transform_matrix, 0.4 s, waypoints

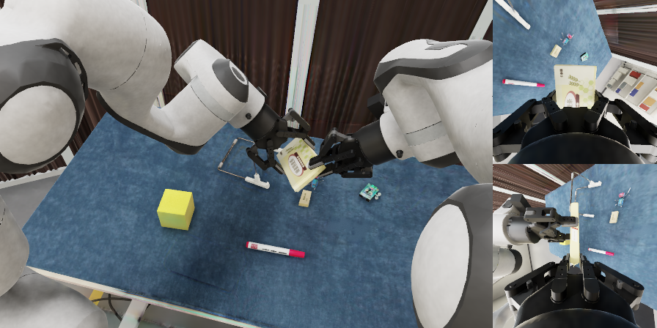R 436 -97 275, -2 71 -71, 3 -71 -71, 19. L 492 -41 225, 3 -70 -71, 54 -59 60, 74. Camera -99 -95 872, 63 18 -75, 28 -96 0
right matrix: 0.999 0.032 -0.025 0.436 0.040 -0.706 0.707 -0.097 0.005 -0.707 -0.707 0.275; gripper: 0.019
left matrix: 0.844 0.536 0.028 0.492 0.398 -0.590 -0.702 -0.041 -0.360 0.603 -0.712 0.225; gripper: 0.074

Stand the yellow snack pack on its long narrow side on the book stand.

right matrix: 0.999 0.030 -0.026 0.437 0.040 -0.706 0.707 -0.098 0.003 -0.708 -0.706 0.275; gripper: 0.000
left matrix: 0.844 0.536 0.020 0.490 0.393 -0.592 -0.704 -0.044 -0.365 0.602 -0.710 0.226; gripper: 0.039
